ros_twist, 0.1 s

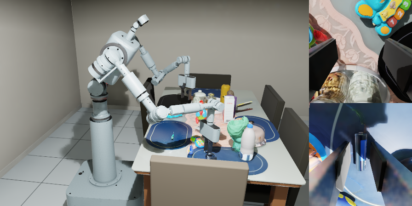R 707 -289 16, -1 0 -100, 52 -86 0, 27. L 581 303 152, 1 0 -100, -76 65 0, 62. Base. Camera 513 -1769 853, -8 94 -34, 100 9 0

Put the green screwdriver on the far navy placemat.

right_twist: {linear: {x: 0.000, y: 0.000, z: 0.000}, angular: {x: 0.00, y: 0.00, z: 0.00}}
right_gripper: {position: 0.026}
left_twist: {linear: {x: 0.000, y: 0.000, z: 0.000}, angular: {x: 0.00, y: 0.00, z: 0.00}}
left_gripper: {position: 0.062}
cmd_vel: {linear: {x: 0.000, y: 0.000}, angular: {z: 0.00}}
